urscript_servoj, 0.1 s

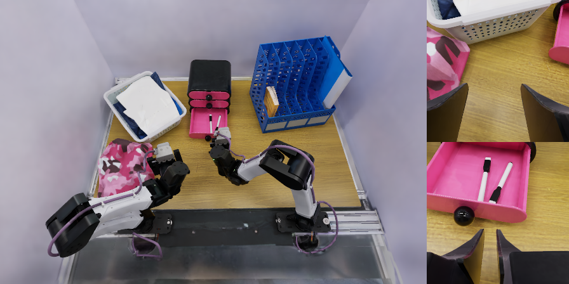R joints 58 116 48 47 48 15, 339 17 57, 96 14 -25, 14 -99 1, 15. L joints -51 56 12 12 -63 -33, 248 230 103, 93 27 -24, 29 -96 4, 68. Camera -170 42 962, 49 0 -87, -1 -100 0
servoj([1.0129, 2.0303, 0.8377, 0.8197, 0.8386, 0.2698]) # right
rq_move(209) # right
servoj([-0.8985, 0.9832, 0.2012, 0.2087, -1.1076, -0.5676]) # left
rq_move(49) # left

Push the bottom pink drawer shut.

servoj([1.0147, 2.0963, 0.8479, 0.9240, 0.8700, 0.2626]) # right
rq_move(211) # right
